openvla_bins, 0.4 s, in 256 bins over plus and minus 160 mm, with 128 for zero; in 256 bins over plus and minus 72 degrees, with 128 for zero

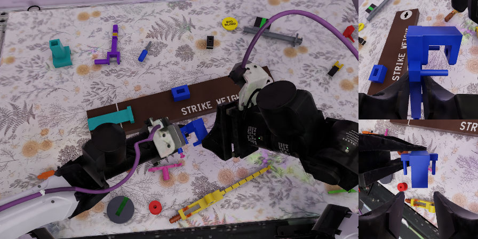R 69 34 644, -65 -16 74, 75 -28 60, 42. L 7 26 719, 86 -36 37, 42 90 -10, 14. Camera 813, -1 -42 -91

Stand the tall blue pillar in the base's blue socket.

118 125 139 128 128 128 123 128 128 128 128 128 128 0
